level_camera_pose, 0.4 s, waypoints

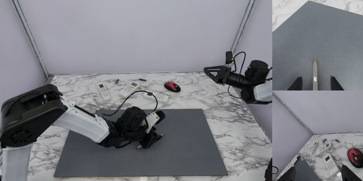R 316 446 650, -82 0 58, 44 65 62, 67. L 75 602 428, 72 57 40, 49 0 -87, 40. Camera 656, -1 65 76, 100 1 0
R579611412418500558544565562067 L519651357572557540549500413040

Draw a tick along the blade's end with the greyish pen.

R579611412418500558544566562068 L518659357571558541550500413040
